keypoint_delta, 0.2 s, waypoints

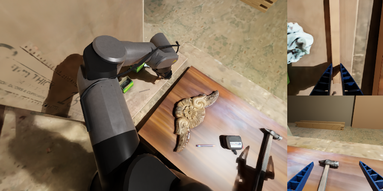R 667 558 -105, 40 30 87, 91 0 -42, 101. L 104 687 330, 9 99 11, 76 0 -64, 17. Camera 726, 0 96 29, 100 0 0

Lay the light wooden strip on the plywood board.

L499506501488500512514500489
